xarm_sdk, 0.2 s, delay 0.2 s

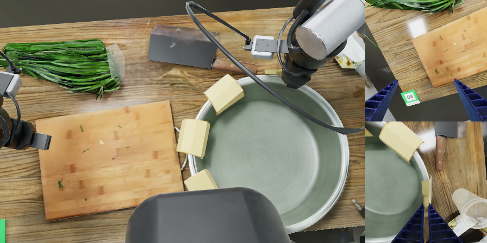R 421 -269 187, 4 13 -99, 96 -27 0, 9. L 320 314 236, 13 -4 -99, -31 -95 0, 103. Camera 130 -6 1148, 20 -2 -98, -10 -100 0
right.set_servo_cartesian([421.2, -269.2, 187.4, -179.9, -7.9, 74.1])
right.set_gripper_position(73)
left.set_servo_cartesian([319.6, 313.5, 235.5, -179.8, -8.0, -17.9])
left.set_gripper_position(843)

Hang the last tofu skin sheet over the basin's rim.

right.set_servo_cartesian([381.7, -259.0, 146.2, -179.9, -7.8, 74.5])
right.set_gripper_position(0)
left.set_servo_cartesian([319.5, 313.6, 235.5, -179.8, -8.0, -17.9])
left.set_gripper_position(850)
